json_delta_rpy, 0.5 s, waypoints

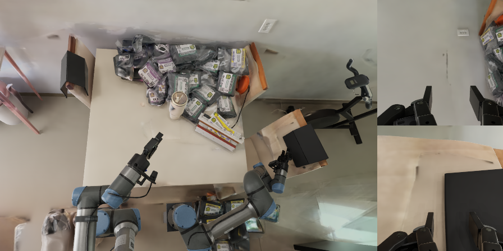R 393 -1024 34, 89 -46 -7, 1 -14 99, 44. L 319 -71 579, 80 -61 0, 0 0 -100, 48. Camera 1 -10 1494, 37 -19 -91, -7 -98 17

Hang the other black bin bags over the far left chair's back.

{"right": {"position": {"x": 6.0, "y": -15.0, "z": -3.1}, "rotation": {"roll": -1.1, "pitch": -0.6, "yaw": 0.0}}, "left": {"position": {"x": 0.0, "y": 0.0, "z": 0.1}, "rotation": {"roll": 0.0, "pitch": 0.0, "yaw": -0.1}}}
